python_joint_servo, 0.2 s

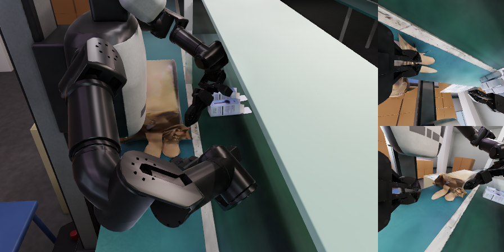R joints -55 -72 78 -117 -92 58 38, 175 -121 170, -42 78 -47, 39 -31 -87, 3. L joints -61 63 -83 -104 52 58 -66, 243 195 105, -52 -58 -63, -63 -24 74, 3. Camera 181 -809 818, 6 81 -58, 100 -7 0
right.servo_j([-0.952, -1.265, 1.369, -2.041, -1.612, 1.012, 0.658])
right.gripper.move(0.003)
left.servo_j([-1.058, 1.107, -1.448, -1.821, 0.901, 1.006, -1.153])
left.gripper.move(0.003)

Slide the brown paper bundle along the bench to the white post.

left.servo_j([-1.120, 0.944, -1.581, -1.974, 0.689, 1.103, -1.249])
